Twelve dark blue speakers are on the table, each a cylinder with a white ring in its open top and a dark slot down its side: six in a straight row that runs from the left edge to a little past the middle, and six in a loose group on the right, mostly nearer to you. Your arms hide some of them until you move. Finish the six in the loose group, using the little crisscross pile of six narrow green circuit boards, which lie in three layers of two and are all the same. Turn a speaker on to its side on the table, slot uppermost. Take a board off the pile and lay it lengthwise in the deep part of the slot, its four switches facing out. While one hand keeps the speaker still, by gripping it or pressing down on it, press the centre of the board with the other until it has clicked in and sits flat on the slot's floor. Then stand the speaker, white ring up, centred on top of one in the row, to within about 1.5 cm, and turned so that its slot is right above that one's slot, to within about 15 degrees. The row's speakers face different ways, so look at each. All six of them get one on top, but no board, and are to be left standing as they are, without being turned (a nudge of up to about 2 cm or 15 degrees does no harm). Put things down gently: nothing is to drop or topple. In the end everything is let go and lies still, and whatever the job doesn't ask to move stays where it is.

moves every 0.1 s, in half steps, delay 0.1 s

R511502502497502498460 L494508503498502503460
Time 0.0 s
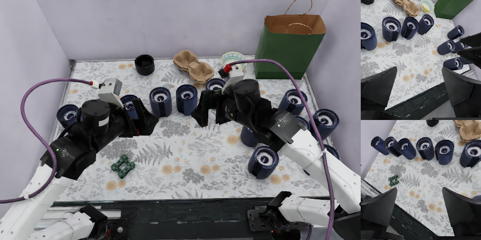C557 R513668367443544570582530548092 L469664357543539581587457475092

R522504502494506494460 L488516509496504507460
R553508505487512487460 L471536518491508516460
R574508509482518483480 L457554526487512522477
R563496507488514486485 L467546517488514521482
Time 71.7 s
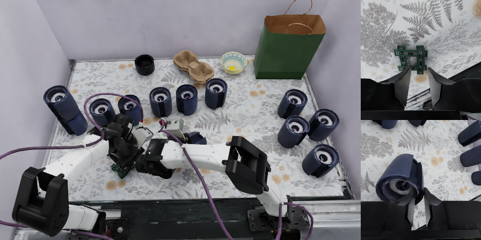C557 R506711357542546578587454481016 L443732349515596522573505432035

R506422536535488493490
R507432532531490495490
R501446531528490496490
R496462526524492495490
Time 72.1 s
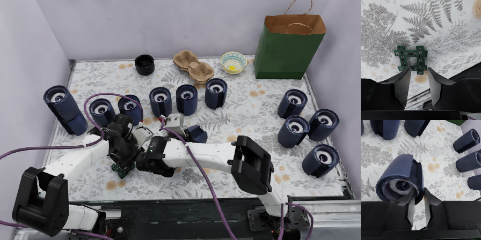C557 R507705359540541582587454480016 L443732349515596522573505432035

R492478521519494495490
R493488517514496496490
R494492515511496497490
R494498510508498498490
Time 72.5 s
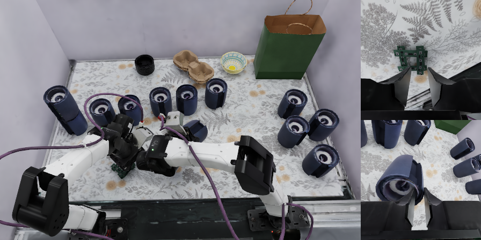C557 R507701361539535585587454479016 L443732349515596522573505432035

R493502508505498499490
R494504506
R495506504
R495506504
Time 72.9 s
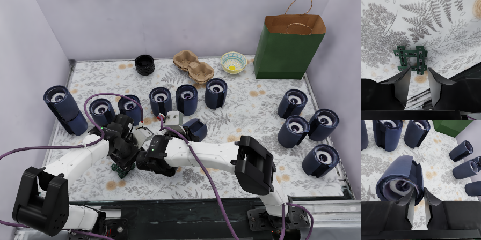C557 R507700361538534586586454479016 L443732349515596522573505432035

R495506504
R496506502
R498504503
R499504502
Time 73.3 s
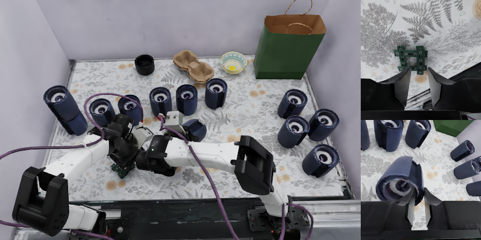C557 R506701361538534586587455479016 L443732349515596522573505432035

hold
hold
hold
hold
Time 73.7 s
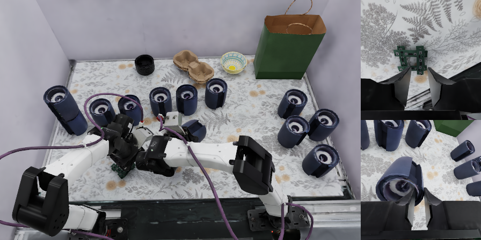C557 R506701361538534586587455479016 L443732349515596522573505432035

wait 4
R501498503
R502496501496500502490
R501496498490498506490
R500494493474498513490
R500492488459498522490
R504490481447498531490
R504486474439496536490
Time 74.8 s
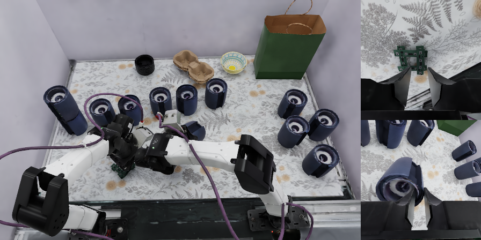C557 R506702362537540584587453484016 L443732349515596522573505432035

R497490466437494540490
R490498462433490542490
R481510457432488544490
R475514455430488547490
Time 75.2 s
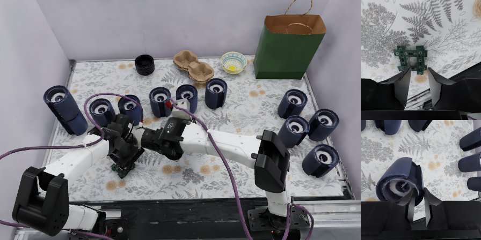C557 R510701361533563570591459494016 L443732348515596522573504432035

R465520454432486553490
R455526450431486554490
R445528451438488554490
R435528452446488552490
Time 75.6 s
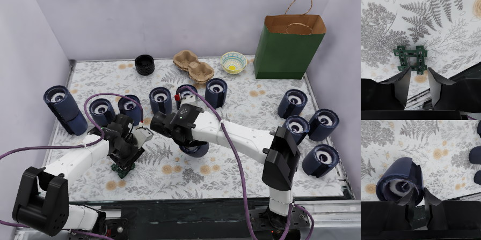C557 R512703360527579555594467502016 L443732348515596522573504432035

R431524455454488550490
R430520457458490547490
R436512460465490544490
R438512463468492542490
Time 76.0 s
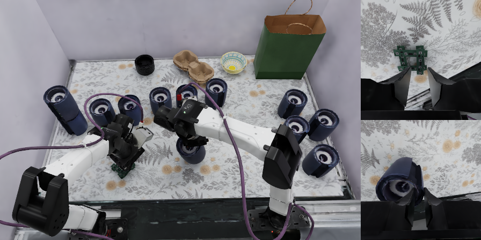C557 R510707358520587544597475506016 L443732348515596522573504432035

R440516464472492539490
R441520465472492539490
R441518465473492538490
R441510465473492538490
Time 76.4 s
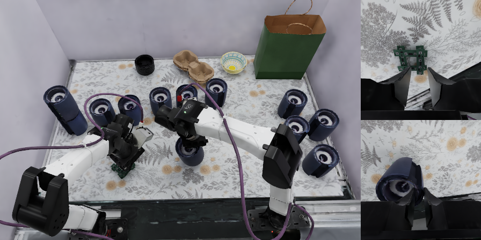C557 R509709358519589542597477507016 L443732348515596522573504432035

R442502468476492537490
R442502468476492537490
R442502468476494537490
R443502466476494537490
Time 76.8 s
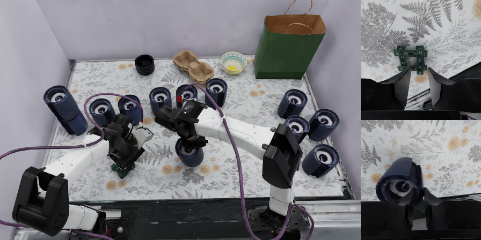C557 R509710357518589541597478507016 L443732348515596522573504432035

R445500467477494535490
R452498467479494532490
R459496467479494527490
R467494469482494522490
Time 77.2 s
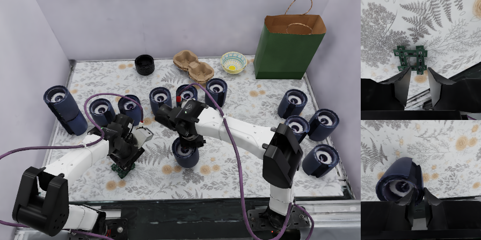C557 R506711357511591539598484508016 L443732348515596522573504432035

R473496470483496518490
R479502473483496513490
R483504478485498510490
R487504483489498507490
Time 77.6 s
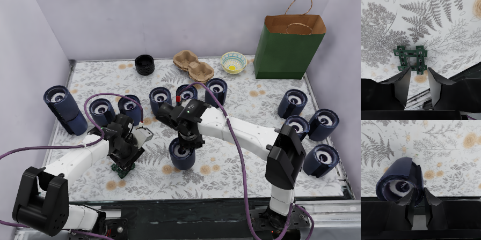C557 R504709355505593535599491510016 L443732348515596522573504432035

R490504489492498505490
R494502494
R497502498
hold
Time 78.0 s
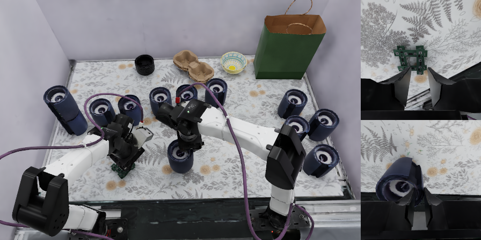C557 R502710353502595531599494512016 L443732348515596522573504432035

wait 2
R501510503
R500520504
R501528503
R502530504
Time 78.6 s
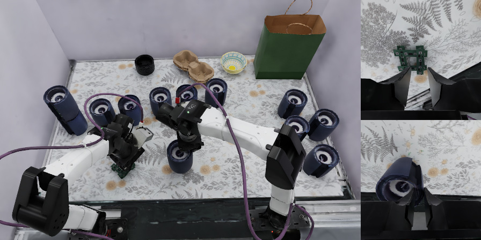C557 R502711353502595532599494512016 L443732348515596522573504432035

R501528503
R499524502
R498522503
R499522502
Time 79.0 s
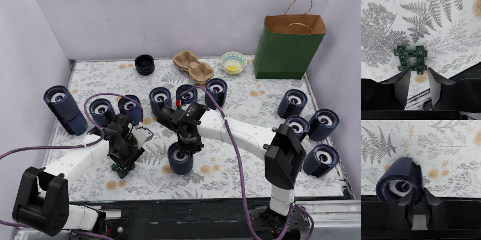C557 R502715354502595531599494512016 L443732348515596522573504432035

R499516502
R500512500
R500506500
R500506500
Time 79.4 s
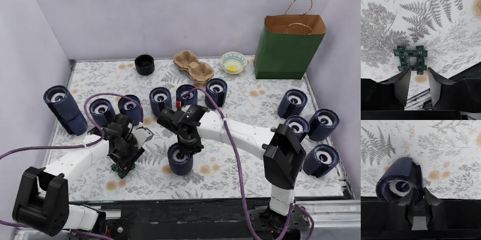C557 R502716354502595532599494512016 L443732348515596522573504432035

R503506499501500498520
R503506499499500497520
R504506500499500497518
R508516495497500494500
